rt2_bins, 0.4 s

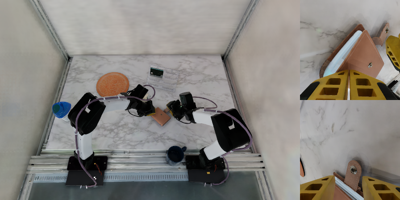R 307 -138 28, 48 48 -74, -54 -51 -68, 30. L 278 -40 32, 3 -63 -78, 9 -77 63, 0. Camera -173 -10 954, 51 -1 -86, -1 -100 1

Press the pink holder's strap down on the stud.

0 133 132 128 128 128 128 173 128 128 128 128 128 128 255
